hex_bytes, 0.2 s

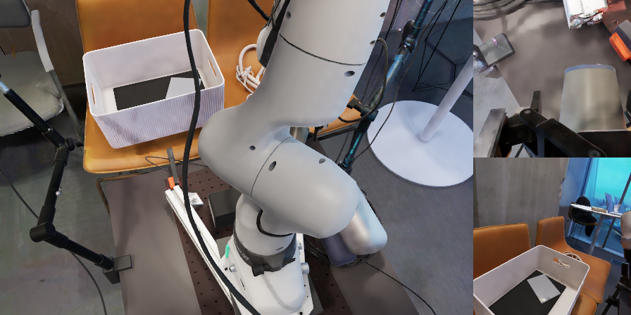R 166 831 655, -2 90 -43, -97 9 22, 87. Camera 940, 0 81 58, 100 0 0

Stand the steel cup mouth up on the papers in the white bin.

7E37F68017F39DF7F2000
